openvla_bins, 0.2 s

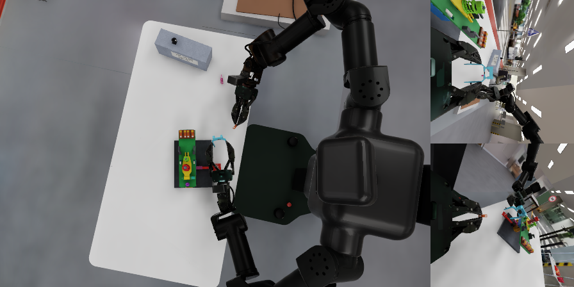R 98 -93 1126, -25 89 39, -72 -44 53, 9. L 16 -5 1057, -9 -99 14, 98 -11 -16, 57. Camera 1193, 1 -11 -99

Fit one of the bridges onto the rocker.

133 128 122 112 144 145 0 128 128 128 128 128 128 43
